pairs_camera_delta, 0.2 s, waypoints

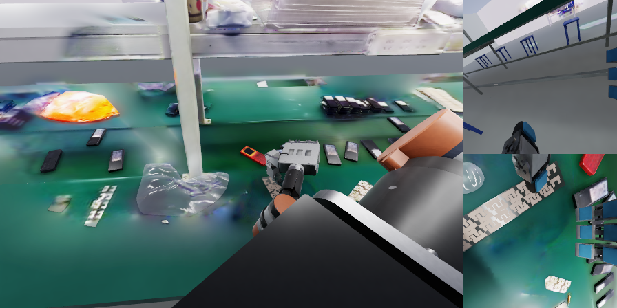R 201 78 761, 15 79 60, -81 44 -38, 70, tips -100 -54 143, -118 -139 144, -92 -158 142, -64 -173 139. L -521 721 409, -79 -5 61, 54 -51 67, 144, tips -104 35 147, -157 205 127, -127 221 127, -95 235 127. Base. Head -40 43. Camera 662, 0 -73 -68

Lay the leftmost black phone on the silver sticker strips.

R: position x=+0 y=+0 z=+0 grip=-1 thumb thumb_x=+0 thumb_y=+0 thumb_z=+0 | L: grip=+1 thumb thumb_x=+0 thumb_y=+0 thumb_z=+0 index index_x=+0 index_y=+0 index_z=+0 middle middle_x=+0 middle_y=+0 middle_z=+0 | base forward=+9 left=+5 turn_left=+0.9
